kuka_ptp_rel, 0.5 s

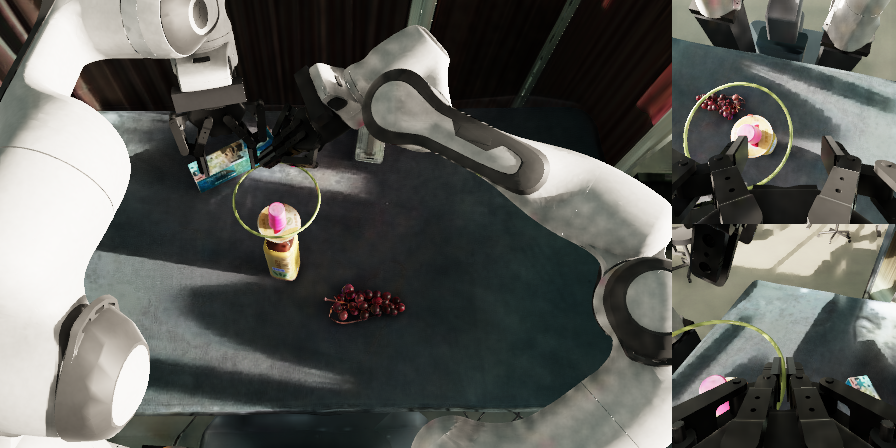R joints -51 65 90 -108 -12 122 -122, 521 89 334, -31 77 -56, 93 38 1, 5. L joints -11 4 4 -96 -11 75 112, 459 138 412, -44 -11 -89, -26 96 1, 62. Camera 21 -37 1142, 43 1 -90, 5 -100 1

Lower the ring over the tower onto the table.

R: PTP_REL {A1 -0.11, A2 -0.05, A3 -0.04, A4 -0.12, A5 0.13, A6 0.02, A7 -0.07}
R: GRIP(0.2)
L: GRIP(62.1)
